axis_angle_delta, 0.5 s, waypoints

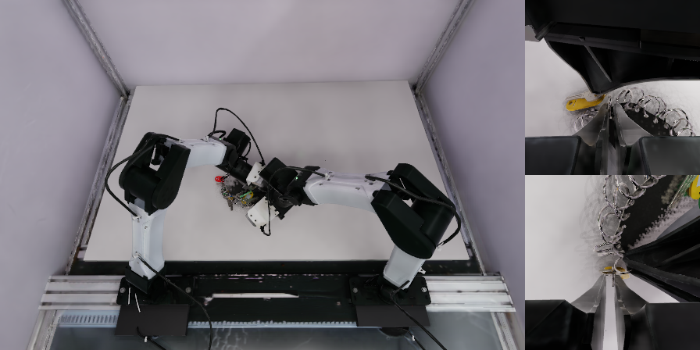R 271 -34 40, 23 29 -93, 66 65 37, 3. L 282 -6 41, -39 -84 -38, -86 47 -18, 2. Camera -115 -1 853, 49 3 -87, 0 -100 -3

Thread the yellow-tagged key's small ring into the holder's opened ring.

right position: 0.0 0.2 0.2; rotation: 0.12 -0.49 0.87 1.3; gripper: 0.0
left position: 0.0 0.0 0.0; gripper: 0.0
